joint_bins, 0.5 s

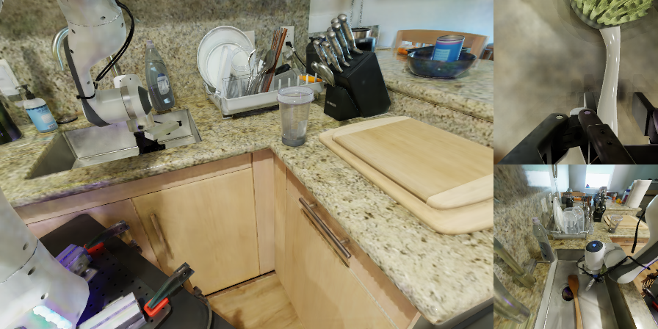R joints 16 43 18 -115 -30 143 -47, 446 301 21, -9 -16 -98, -97 -21 12, 39. Camera 44 -436 522, 66 51 -55, 57 -82 -7

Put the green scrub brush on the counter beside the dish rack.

125 130 130 129 125 128 130 0
